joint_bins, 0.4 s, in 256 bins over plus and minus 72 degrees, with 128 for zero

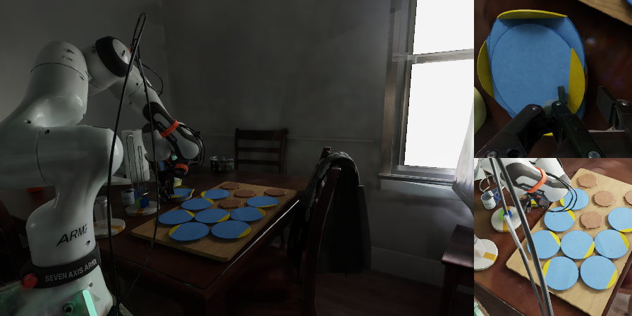R joints 60 43 -35 -101 -116 207 35, 490 408 34, 32 29 -90, -70 -57 -43, 39. Camera -123 -622 437, 69 69 -21, 70 -71 -4

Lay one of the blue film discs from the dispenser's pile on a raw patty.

125 128 131 128 127 126 128 112
